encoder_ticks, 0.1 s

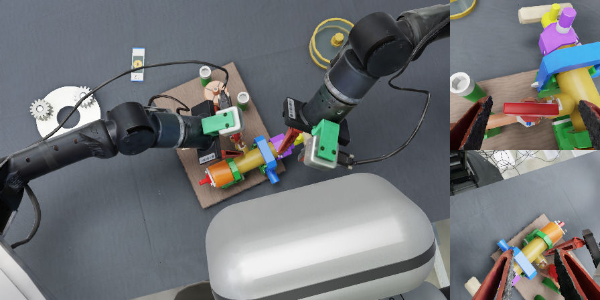R joints 40 139 -50 23 -59 -73, 274 -70 245, -37 52 -77, 48 82 32, 29. L joints -18 145 -64 7 42 21, 349 8 112, -9 -72 -69, -99 10 2, 67. Camera 166 75 1037, 17 -5 -98, -26 -96 0
2506,3632,1476,2307,1372,1215,29,1839,3698,1316,2133,2523,2290,67

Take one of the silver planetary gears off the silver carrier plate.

2506,3632,1476,2307,1372,1215,30,1785,3647,1357,2081,2528,2301,67
